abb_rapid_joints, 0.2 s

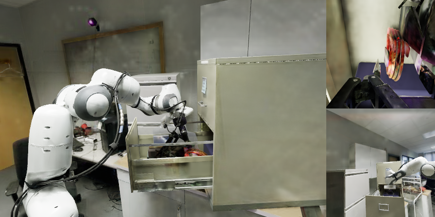R joints -11 12 1 -102 -15 124 53, 652 -155 322, 15 -22 -96, 82 57 0, 62. Camera -177 -554 752, 81 53 -24, 54 -84 -5
MoveAbsJ [-10.6,12.3,0.7,-101.9,-14.7,124.5,52.9], vmax, fine, tool0;
g_MoveTo 61.6;

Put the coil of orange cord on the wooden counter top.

MoveAbsJ [-10.3,13.1,0.4,-101.9,-16.4,126.8,53.7], vmax, fine, tool0;
g_MoveTo 62.2;
